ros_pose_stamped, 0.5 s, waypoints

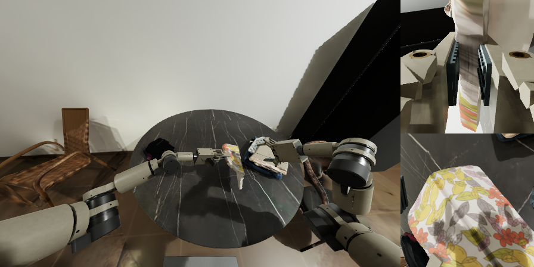R 567 -320 212, 62 29 -73, -62 -37 -69, 75. L 577 -146 172, 27 -92 -29, 4 31 -95, 10. Base. Camera 167 -1 650, 79 0 -62, 0 -100 0
right_pose: {position: {x: 0.5671, y: -0.3202, z: 0.2119}, orientation: {x: -0.802, y: 0.469, z: -0.210, w: 0.305}}
right_gripper: {position: 0.0750}
left_pose: {position: {x: 0.5773, y: -0.1464, z: 0.1721}, orientation: {x: -0.062, y: 0.799, z: -0.585, w: 0.120}}
left_gripper: {position: 0.0103}
base: {forward: 0.0000, left: 0.0000, turn_left: 0.000}

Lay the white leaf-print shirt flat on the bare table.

right_gripper: {position: 0.0756}
left_pose: {position: {x: 0.5786, y: -0.1312, z: 0.1497}, orientation: {x: -0.063, y: 0.799, z: -0.585, w: 0.121}}
left_gripper: {position: 0.0000}
